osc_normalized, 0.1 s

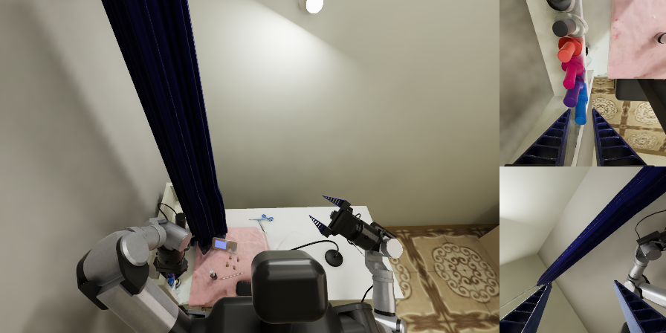R 383 -204 437, 44 81 38, -55 58 -60, 84. L 250 357 187, -12 18 -98, -11 -98 -17, 30. Camera -96 56 1184, 68 -2 -73, -5 -100 -1

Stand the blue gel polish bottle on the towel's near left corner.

[0.000, 0.000, 0.000, 0.000, 0.000, 0.000, -0.64, -0.004, 0.005, -0.017, 0.000, 0.000, 0.000, 0.40]
